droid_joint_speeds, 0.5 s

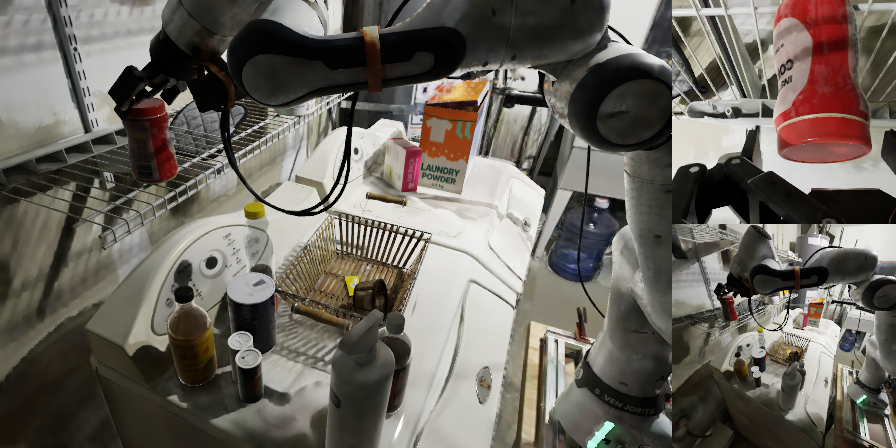R joints 13 21 2 -74 -20 138 27, 809 179 430, 71 -2 -70, 3 100 0, 84. Camera 266 665 639, 33 -78 -52, -91 -41 4

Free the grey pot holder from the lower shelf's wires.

[-0.17, -0.37, 0.00, -0.49, 0.32, 0.27, -0.15, 0.10]
